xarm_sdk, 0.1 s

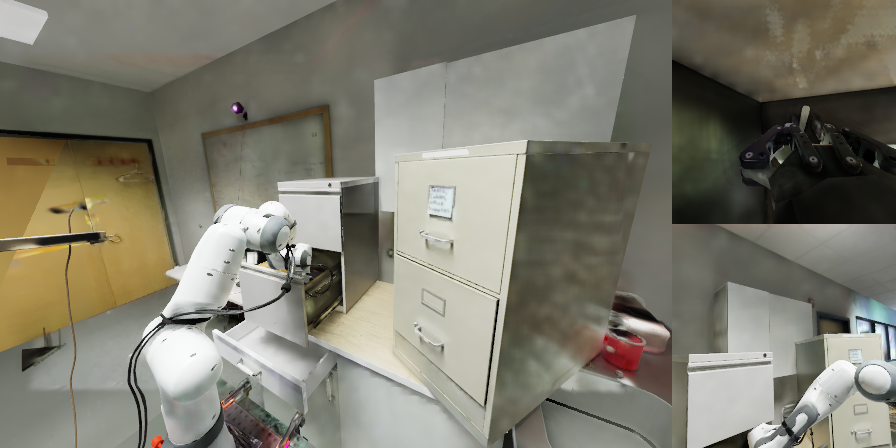R 478 129 81, -45 -13 -88, 8 98 -19, 29. Camera -176 -552 734, 81 54 -23, 54 -84 -5
arm.set_servo_cartesian([477.9, 128.7, 81.3, -168.0, -25.2, 170.2])
arm.set_gripper_position(283)

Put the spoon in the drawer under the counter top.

arm.set_servo_cartesian([473.8, 127.2, 73.2, -167.3, -24.1, 169.3])
arm.set_gripper_position(285)
